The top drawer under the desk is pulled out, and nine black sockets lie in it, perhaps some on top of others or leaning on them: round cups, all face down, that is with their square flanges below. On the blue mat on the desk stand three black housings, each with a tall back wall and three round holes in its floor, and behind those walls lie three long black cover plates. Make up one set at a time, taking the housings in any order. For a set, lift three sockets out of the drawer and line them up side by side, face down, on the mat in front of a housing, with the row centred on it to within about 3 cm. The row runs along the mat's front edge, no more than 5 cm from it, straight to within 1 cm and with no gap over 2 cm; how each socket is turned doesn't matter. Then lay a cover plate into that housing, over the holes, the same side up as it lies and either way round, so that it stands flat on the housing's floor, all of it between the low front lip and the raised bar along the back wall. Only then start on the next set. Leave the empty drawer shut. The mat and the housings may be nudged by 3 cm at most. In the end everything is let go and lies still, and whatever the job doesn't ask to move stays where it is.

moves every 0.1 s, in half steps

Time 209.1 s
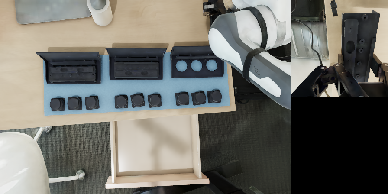C585 R566683333499598520400501494049e586571214

R496356483494500502490
R494382470492498503490
R490410461492498503490
R488442450494482502490
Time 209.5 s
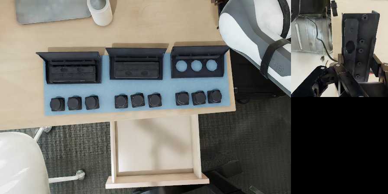C585 R566666333501598521400502493049e586560210

R485460442496468501490
R483474425501446497490
R481480411505430494490
R479482398508420490490
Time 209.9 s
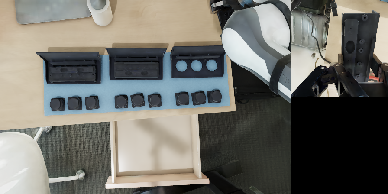C585 R563664325498597522405505470049e589552206

R480482388508414490490
R477480385509412489490
R480478385511410488490
R481476387513410487490
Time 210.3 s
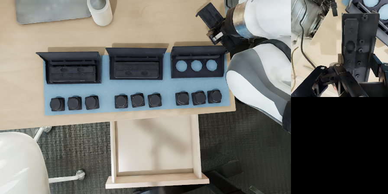C585 R559664311493597525426512434049e594543199

R482476389513410487490
R483474393513414487490
R484474402513416487490
R487478417513426487490
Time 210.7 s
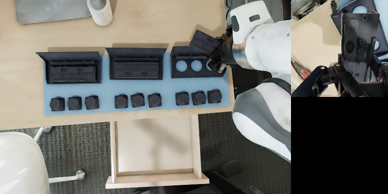C585 R555663296487596526460519410049e599536192

R489482430512432489490
R492488450510444490490
R493492464510454493490
R493508471510460493490
